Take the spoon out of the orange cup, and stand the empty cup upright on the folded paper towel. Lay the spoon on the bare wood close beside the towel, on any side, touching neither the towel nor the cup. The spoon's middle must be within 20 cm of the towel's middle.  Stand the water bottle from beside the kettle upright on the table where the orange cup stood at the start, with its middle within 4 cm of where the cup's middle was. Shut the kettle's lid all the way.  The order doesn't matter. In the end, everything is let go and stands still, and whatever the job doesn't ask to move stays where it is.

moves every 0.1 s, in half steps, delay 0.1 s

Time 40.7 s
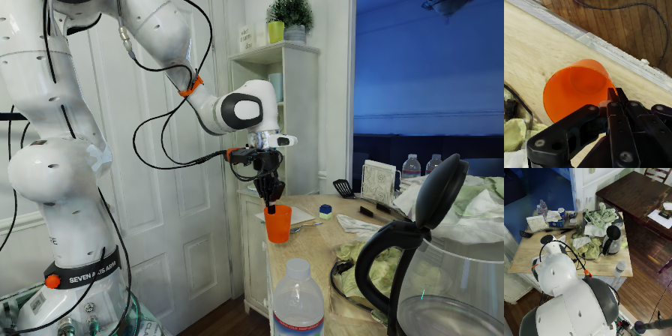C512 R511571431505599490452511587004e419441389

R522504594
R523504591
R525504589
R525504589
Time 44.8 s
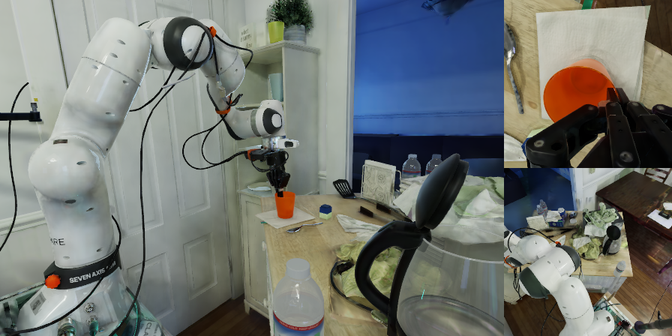C512 R523581494506599489454512588010e456462414

R498500498500500502522
R498500498500500502513
hold
hold
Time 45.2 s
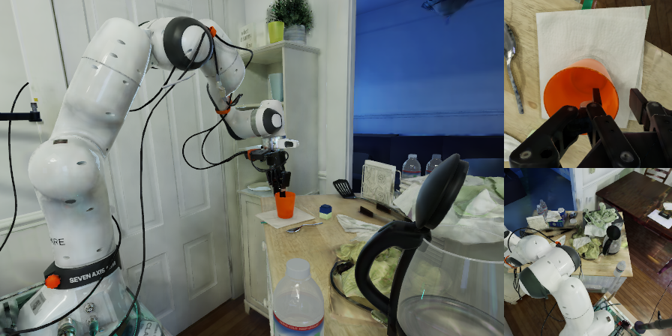C512 R523581494506599489454512588037e455462414

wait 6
R494454503
R491408508
R497372480499504496500
R500352453499508494500
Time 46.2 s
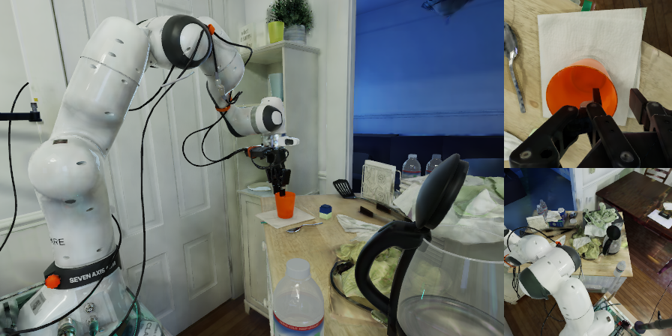C512 R523576494505599490454511588037e454460412

R502360416500512490500
R502376388500516490500
R499392370500518490493
R498398363500518488493
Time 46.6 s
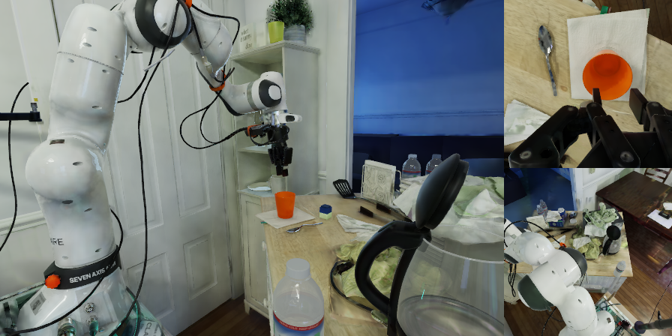C512 R526556485508599491461512591036e445452405

R495406369500518488494
R492412376500518488500
R490426390500516490500
R489438398500514490500
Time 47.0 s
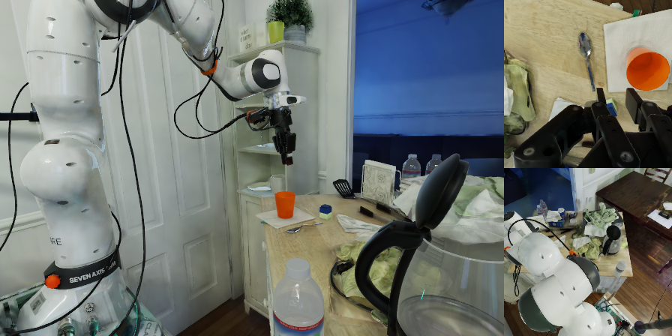C512 R528543467512599490471513595029e432445397

R492448404500514490500
R493454406500516490500
R495460408500516490495
R497464407502516488495
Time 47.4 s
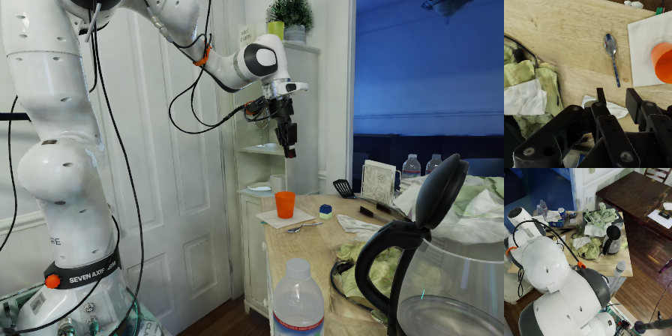C512 R529536453516598489480514597028e423442392

R499468407502518488494
R501472409504520485500
R503478408504520485500
R505482408503522483500
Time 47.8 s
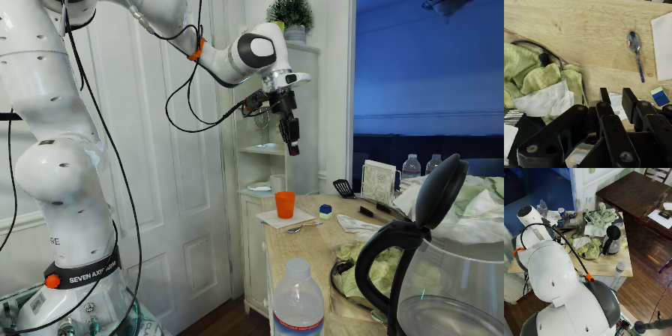C512 R529532439519597488489514598021e415440388

R505484408503522483500
R505486406503522481500
R507486406501522482494
R508486403501524480494
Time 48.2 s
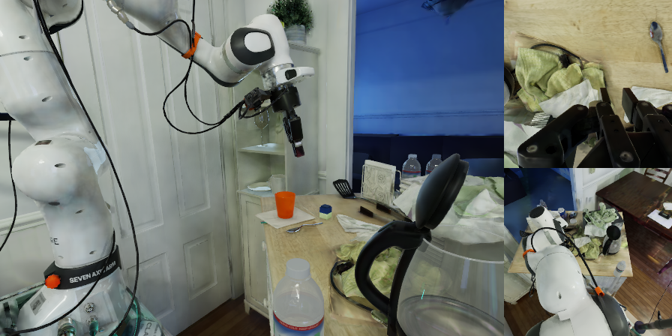C512 R531531425522597488501512599020e409440385

R508486403499524480494
R510486403499522480500
R510484403499522480500
R510484403497522480500
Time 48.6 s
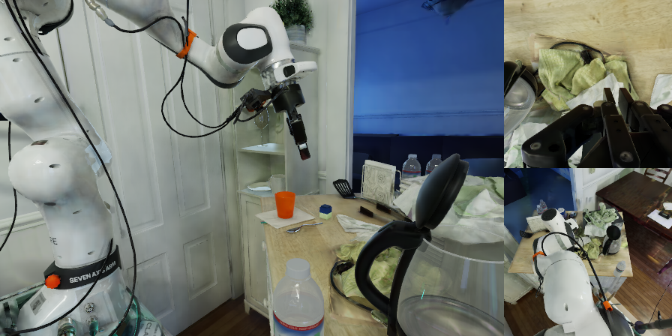C512 R532530411526596487513510599013e404440383

R510484403497522480500
R508484403497522480500
R511484405499522480494
R511484405499522480494
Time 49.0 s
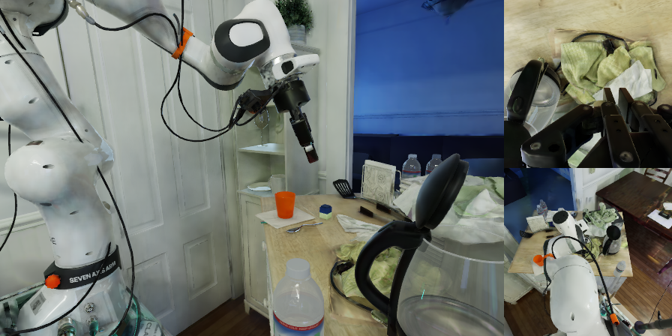C512 R534529397531594484525508597012e400441381

R511484405499522480494
R511484405497522482500
R511484405497522482500
R513484407497522482500
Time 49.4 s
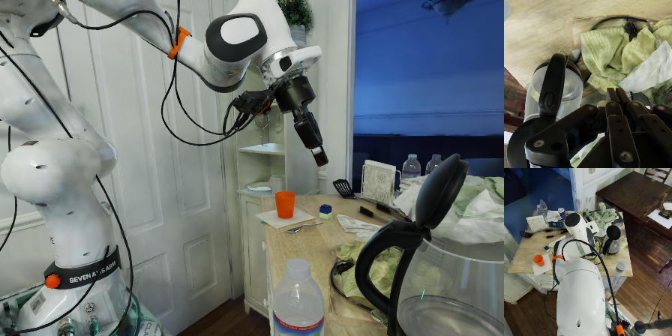C512 R535528382535592481536505593006e397441381

R517484408497520482495
R523484409497520484495
R532484414497518484495
R543484416498516486500
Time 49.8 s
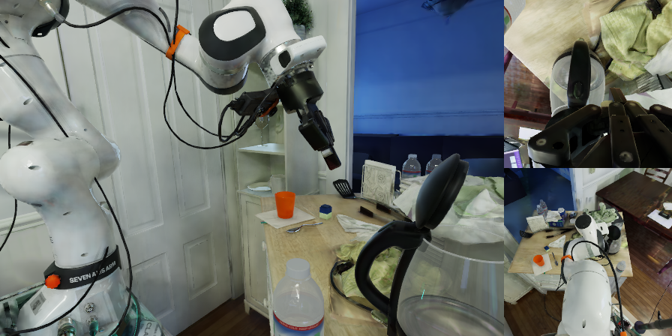C512 R537527368538590478546502589001e397441381

R553486426496512488500
R558486436495508493500
R562484447495506495500
R553486465495504495500
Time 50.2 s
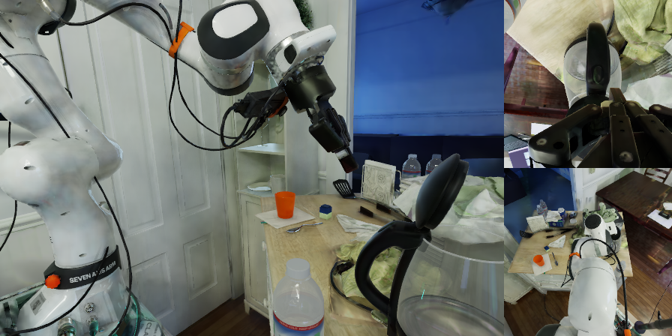C512 R541526358541588476552499586000e400441381

R552486471495502497500
R546486474493500497500
R544486474493500497500
R543486477493500497500
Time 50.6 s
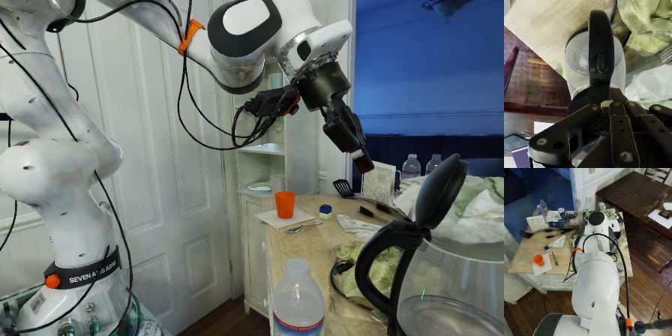C512 R546526355541588476553499585000e404440380

R541486477493498497500
R539486477493498497500
R539486477493498497500
R537486480493498497500
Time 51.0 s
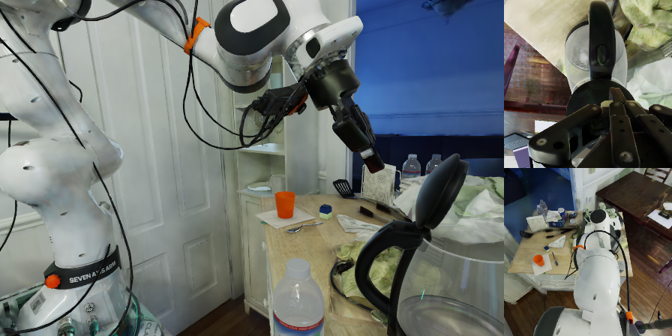C512 R549525353541588475554498584000e407440380

R534488482493496497500
R528488485493496497500
R524490488494496499500
R521488490494496499500
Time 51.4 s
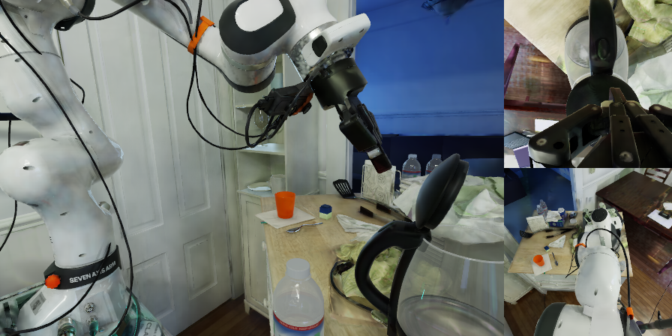C512 R550525351541588475554498584000e409440380

R519488491494496499500
R519488491496498499500
R517492493
R511496494
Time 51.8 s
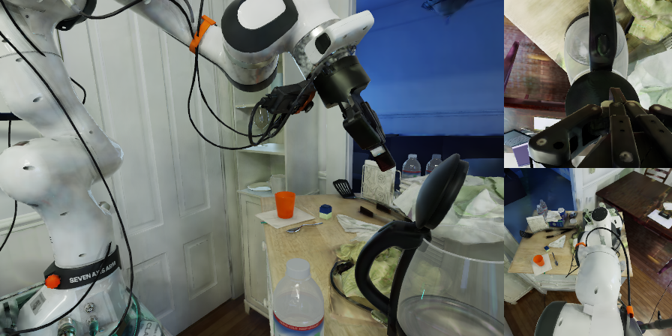C512 R552524351542587475554499584000e410440380

R508498497
hold
hold
hold
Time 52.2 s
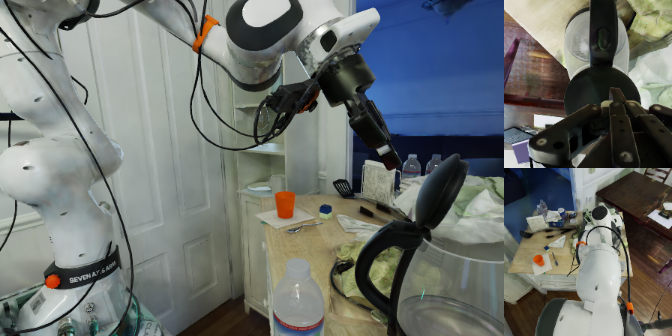C512 R553524350542587474553500585000e412440379

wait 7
R516506485
R537510468
R557514454500502500500
R575520449
R585526451
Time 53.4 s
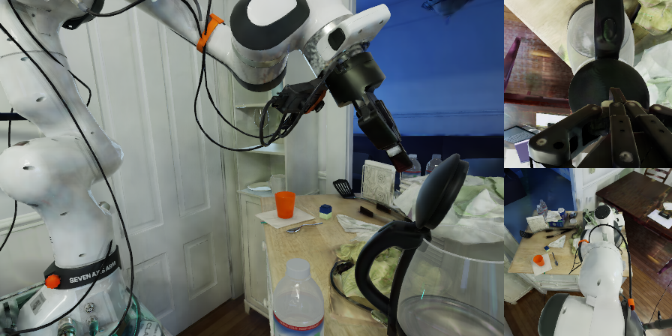C512 R556524346542587473555500584000e415440379

R589530453
R588540457
R587546459
R564538473
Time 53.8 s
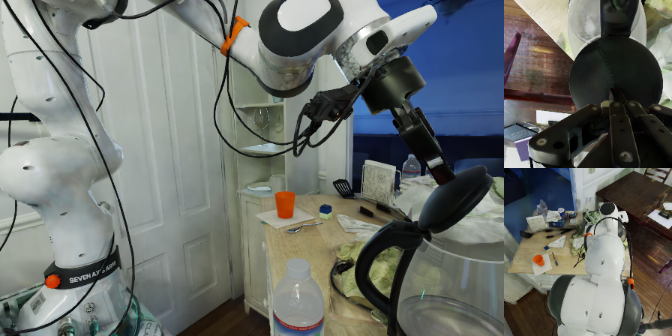C512 R567528338542587472555501584000e427442377

R555540477
R548540482
R542540483
R536540484
